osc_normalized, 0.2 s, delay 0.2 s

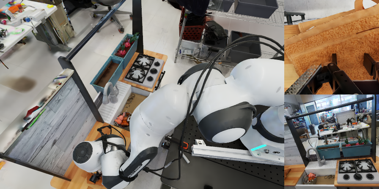R 593 371 142, -1 -1 -100, 1 100 -1, 50. Camera 364 426 1021, 22 -52 -83, -92 -39 0

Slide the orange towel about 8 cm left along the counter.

[0.001, 0.092, 0.000, 0.000, 0.000, 0.000, -0.12]
